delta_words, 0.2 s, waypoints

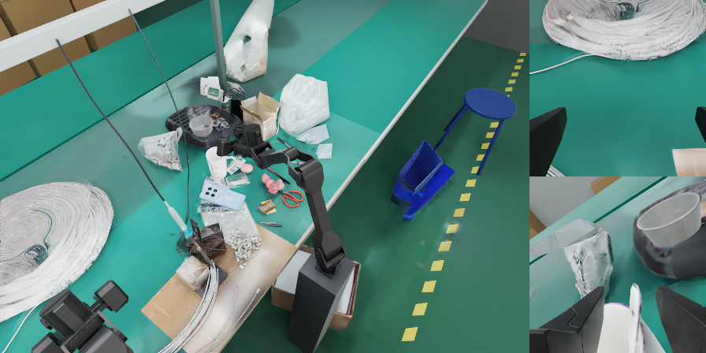R -168 919 977, -80 25 55, 59 51 63, 34. L -421 778 266, -61 64 47, 61 0 79, 86. Camera 1052, 0 75 66, 100 0 0

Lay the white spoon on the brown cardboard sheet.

R left 6 down 2 away 4 tipaway 0 close 13 L right 0
